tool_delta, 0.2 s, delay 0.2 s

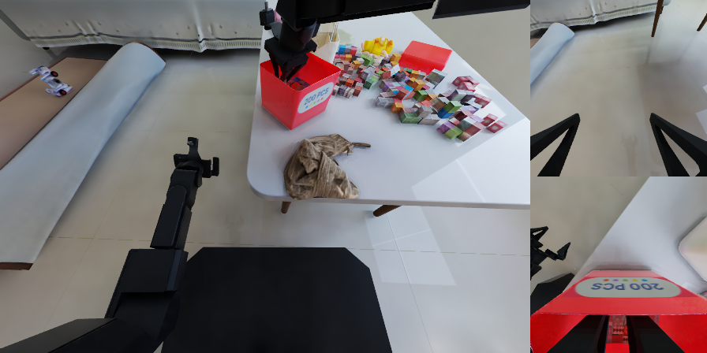R 43 252 447, -14 97 21, 80 -2 59, 19. L -244 514 383, -7 53 85, 99 15 -1, 99. Base. Camera 320, -1 86 51, 100 1 0

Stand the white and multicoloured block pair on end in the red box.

R496499513500499500494 L500500500
